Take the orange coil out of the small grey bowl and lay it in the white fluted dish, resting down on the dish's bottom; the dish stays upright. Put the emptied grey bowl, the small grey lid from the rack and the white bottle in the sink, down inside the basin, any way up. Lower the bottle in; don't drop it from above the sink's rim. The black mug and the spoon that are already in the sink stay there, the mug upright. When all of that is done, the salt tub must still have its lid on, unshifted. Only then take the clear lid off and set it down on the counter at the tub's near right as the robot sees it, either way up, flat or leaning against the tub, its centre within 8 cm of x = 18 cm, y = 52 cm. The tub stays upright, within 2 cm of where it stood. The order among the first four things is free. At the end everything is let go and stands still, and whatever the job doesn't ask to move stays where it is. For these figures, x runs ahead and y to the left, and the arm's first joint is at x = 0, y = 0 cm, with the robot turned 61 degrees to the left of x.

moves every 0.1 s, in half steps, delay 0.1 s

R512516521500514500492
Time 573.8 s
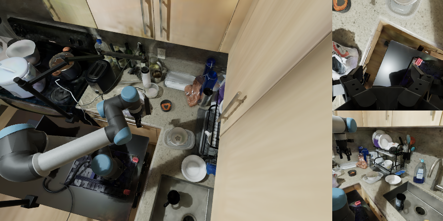C563 R461720348500600500517500401085

R525532544500528500492
R542558577500550500478
R551570591500560500486
R559580605499570502472
R559580605499570502485
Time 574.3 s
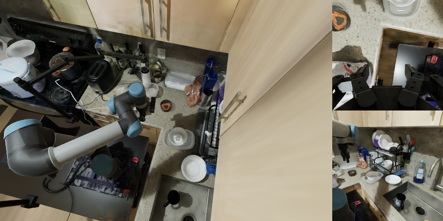C563 R469730362500600500486500401063

R559582607499572502471
R558582606500572500485
R559582607500572500471
R559584607500570500485
R559588607499568502475
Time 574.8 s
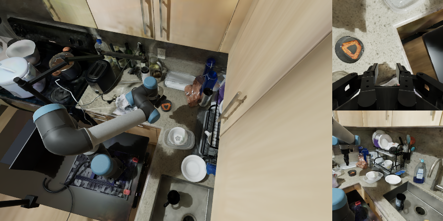C563 R483747386500600500436500424027

R559590607499566502489
R556594605499564502484
R556596605500562500493
R552598597500556500492
R552598594500550500500
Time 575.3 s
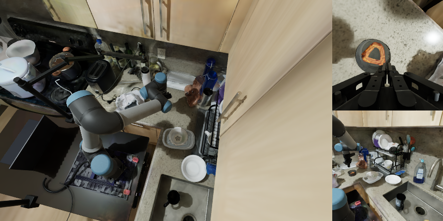C563 R496767410500600500407500465003

R540582573499538502500
R531566558499530502500
R514536528499516502500
R503520512499506502500
R496506499
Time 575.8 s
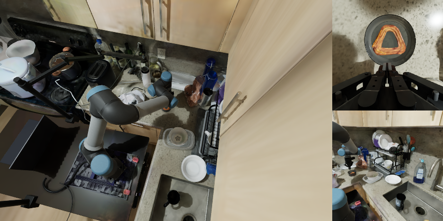C563 R504781423500600500401500489001

R496504499
R498504499
R498504499
R498504499
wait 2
R498504476500502500499
R497504455500504500499
R499510439500506500499
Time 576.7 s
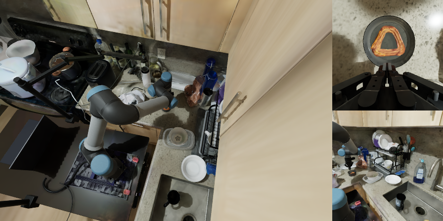C563 R504782421499600500401499489001

R501512443501506498499
R500524460
R501530476
R503536492
R504538495
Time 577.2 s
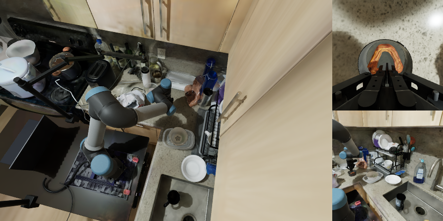C563 R503787412500600500400500492001

R501532498
R500528497
R500520497
R500518497
R501510498
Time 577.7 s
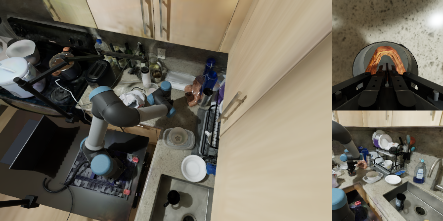C563 R503793412500600500400500492001

R501506498
hold
hold
R501500498500502500514
R501500498500502500514
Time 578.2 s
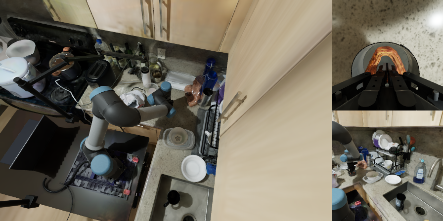C563 R503794412500600500400500492001

R501500498500500500514
hold
hold
hold
hold
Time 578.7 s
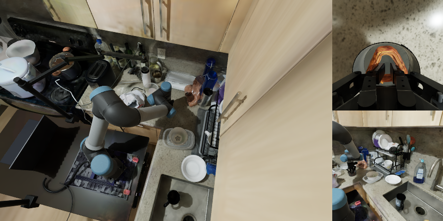C563 R504794412500600500400500492015

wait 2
R498476499
R498452499
R500422500
R503410502
R503412502
